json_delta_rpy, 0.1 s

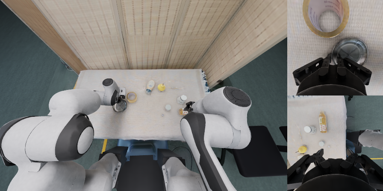R 329 -255 306, -2 2 -100, -100 4 2, 85. L 525 239 24, 0 0 -100, -100 -9 0, 17. Camera 223 -11 875, 38 3 -92, 5 -100 -1

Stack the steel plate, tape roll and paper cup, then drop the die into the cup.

{"left": {"position": {"x": -0.4, "y": 0.0, "z": 6.3}, "grip": 0.00}}
